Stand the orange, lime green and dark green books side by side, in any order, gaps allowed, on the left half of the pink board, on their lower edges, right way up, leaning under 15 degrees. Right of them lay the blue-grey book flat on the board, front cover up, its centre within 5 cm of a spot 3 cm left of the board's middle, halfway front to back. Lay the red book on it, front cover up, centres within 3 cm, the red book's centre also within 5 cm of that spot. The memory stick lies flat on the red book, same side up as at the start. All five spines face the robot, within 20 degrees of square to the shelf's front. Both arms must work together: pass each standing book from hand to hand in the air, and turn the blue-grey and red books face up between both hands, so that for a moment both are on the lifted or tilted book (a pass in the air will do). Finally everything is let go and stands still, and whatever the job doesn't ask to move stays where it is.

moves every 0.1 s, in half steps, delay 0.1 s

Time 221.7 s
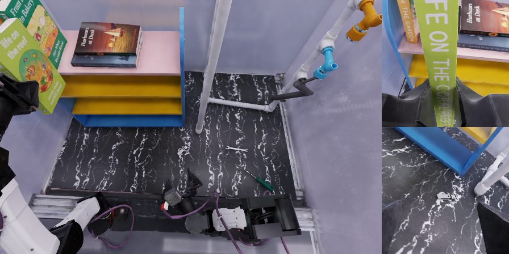C564 R489692292458500591581456538096 L400599330493509599599492508022

L519398473541510518490
L523406473537510516490
L527412473535510516490
L525416471533508514490
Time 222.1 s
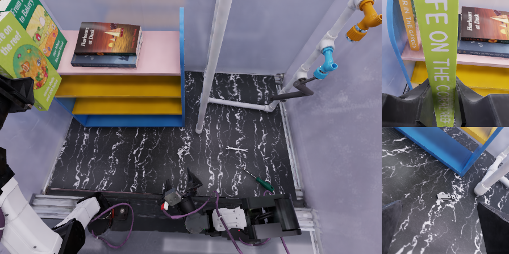C564 R488692292457500591581456538096 L399596330494505600600493506022

L523416469533508514490
L523416469533506514490
L523420471531506515490
L521426471529504513490
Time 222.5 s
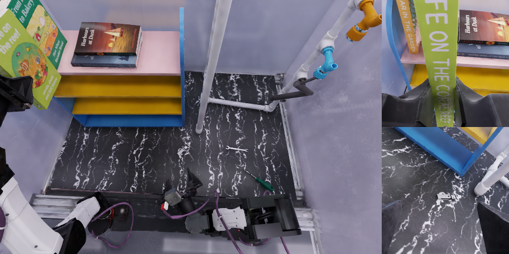C564 R488692292457500591581456538096 L399594330495502600600494505022

L519438475525504511490
L511456483516502507490
L502478496508500504490
L492500508
